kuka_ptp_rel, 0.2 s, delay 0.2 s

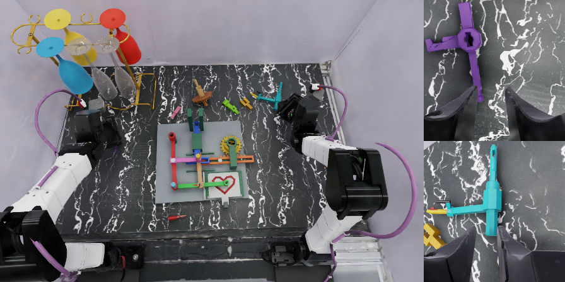R joints -1 116 58 33 3 30, 528 -307 66, 91 -7 -41, -26 -87 -43, 25. L joints 1 92 54 -11 -7 -11, 395 329 83, 65 14 -75, 24 -97 3, 33. Camera 73 -3 839, 37 -2 -93, -2 -100 1

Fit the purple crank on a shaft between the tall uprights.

R: GRIP(24.8)
L: PTP_REL {A1 0.55, A2 1.02, A3 1.36, A4 -1.38, A5 -0.36, A6 -0.85}
L: GRIP(31.8)
